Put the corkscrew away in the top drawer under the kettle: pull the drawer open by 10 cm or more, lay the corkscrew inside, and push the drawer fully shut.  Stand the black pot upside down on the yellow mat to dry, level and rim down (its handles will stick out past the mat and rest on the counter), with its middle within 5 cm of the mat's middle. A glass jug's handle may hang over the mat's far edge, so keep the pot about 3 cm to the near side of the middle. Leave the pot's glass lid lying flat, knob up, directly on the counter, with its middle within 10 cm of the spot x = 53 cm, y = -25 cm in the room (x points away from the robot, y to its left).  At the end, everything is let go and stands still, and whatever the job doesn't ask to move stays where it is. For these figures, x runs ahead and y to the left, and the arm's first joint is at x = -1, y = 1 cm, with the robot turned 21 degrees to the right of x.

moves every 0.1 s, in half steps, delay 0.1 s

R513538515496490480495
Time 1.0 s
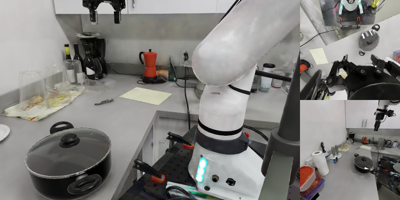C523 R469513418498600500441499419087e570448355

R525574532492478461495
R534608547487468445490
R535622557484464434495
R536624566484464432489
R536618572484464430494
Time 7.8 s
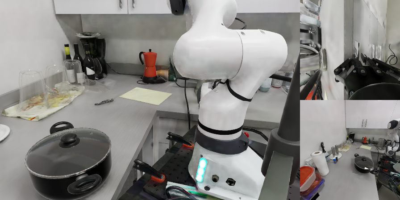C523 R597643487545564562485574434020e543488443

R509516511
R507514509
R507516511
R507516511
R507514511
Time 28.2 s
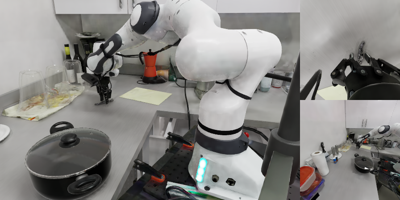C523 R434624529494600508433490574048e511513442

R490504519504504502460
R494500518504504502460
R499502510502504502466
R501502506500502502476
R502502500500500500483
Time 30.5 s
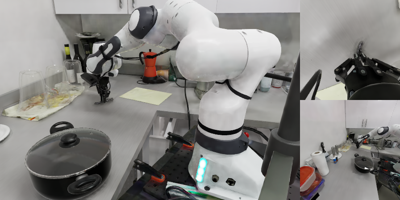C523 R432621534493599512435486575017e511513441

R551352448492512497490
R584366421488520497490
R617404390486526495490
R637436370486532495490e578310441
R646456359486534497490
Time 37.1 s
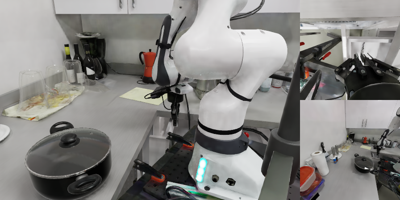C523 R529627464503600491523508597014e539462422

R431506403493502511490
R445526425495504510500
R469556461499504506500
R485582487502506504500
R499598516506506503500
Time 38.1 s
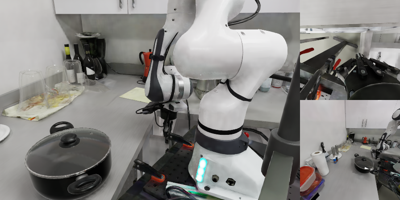C523 R522640450497599489523512597013e536471430

R558526652535500491509
R560528656537500491500
R556536650541500490536
R553542643541498490532
R548548637543498490540
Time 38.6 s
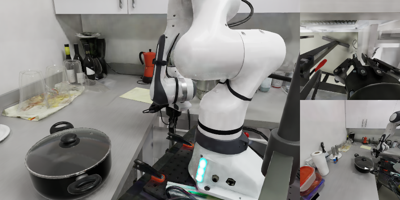C523 R531642470501600507524493597035e533477434

R546550637543498488540
R534542608533498491540
R523534580523500492534e477564530
R513524555514500495524
R502516540510498497514
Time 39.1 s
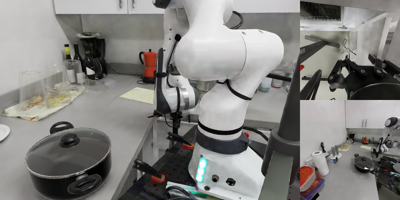C523 R537647483506597522524478595083e529485439

R497512532508498499505
R499512528508498501500
R500512524506500501500
R500510522
R500506520
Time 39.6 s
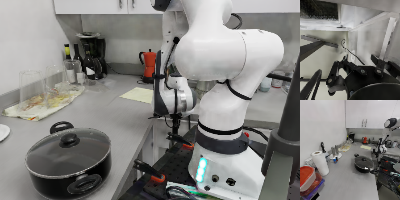C523 R536648485506597524523475594087e529487440

R501502514
R501500508
hold
R502496498
R500496496
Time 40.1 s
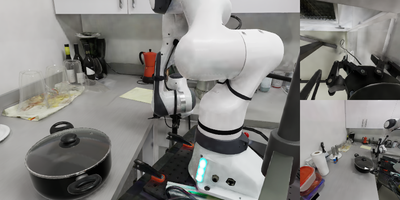C523 R536649487506597525523474594087e528489441

R500496496
R500496496
R500496496
R500496496
R500496496
R500496496
R500496496
R500496496
R500496496
R500496496
R500496496
R499508486
R496520476
R497534472
R493546469498498500500
R494558475
R495564484498500500500
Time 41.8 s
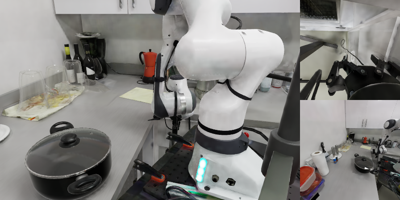C523 R536651484506597524523475594087e529491442

R497568494
R496570502498500502500
R495558506
R495544506
R494532503
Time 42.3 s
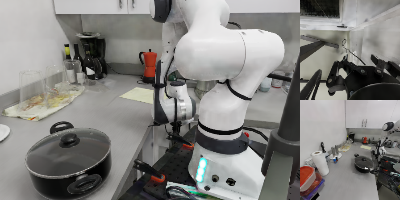C523 R537658483506597522523477594087e529497444

R492526501
R492524499
R492524499
R494522499
R496516500
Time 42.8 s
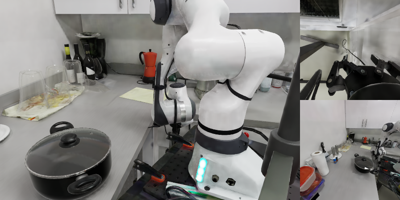C523 R536660483505597522523477595087e529499445

R498508500
hold
hold
R500496502
R500496500
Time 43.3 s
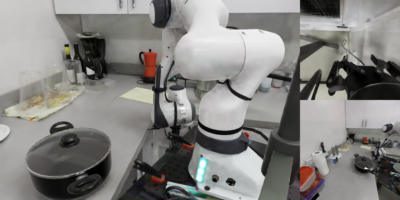C523 R536662483505597523522477595087e529501446

R502496500
R502496498
R502496498
R502496498
R502496498
R502496498
R502496498
R502496498
R500496498
R500496498
R500496498
R500496498
R500502502
R502506504
R503512506
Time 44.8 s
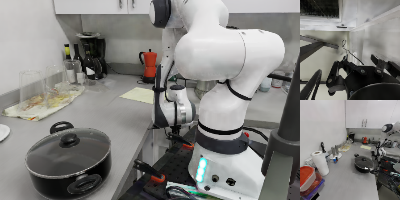C523 R536662484505597523523476595087e529501446

R503516510
R503520512
R503524516496500500500
R502528518
R504532520
R504536520
R504536520
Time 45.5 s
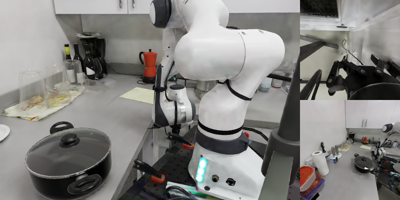C523 R536662485505598522522478595087e529501446

R506534527
R507532533
R508530539
R508530543
R510530545
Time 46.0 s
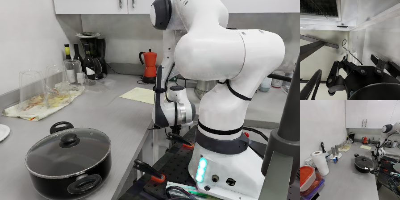C523 R537664486505598521523479595087e530503446

R510530543
R508530541
R508528539
R508528539
R510526539
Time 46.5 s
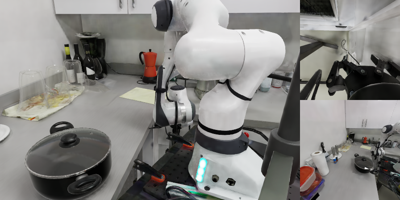C523 R537665490505598521523478595087e531504447

R510526541
R510524541
R512524543
R512522549
R513520555
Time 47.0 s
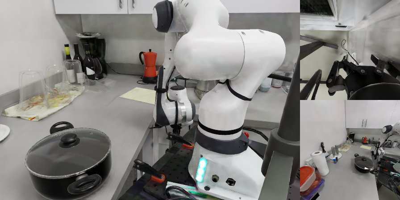C523 R538666491505598520523480595087e531505447

R514518562
R514516566506500501500
R514514566506500501500
R500500500500500500500
R500500500
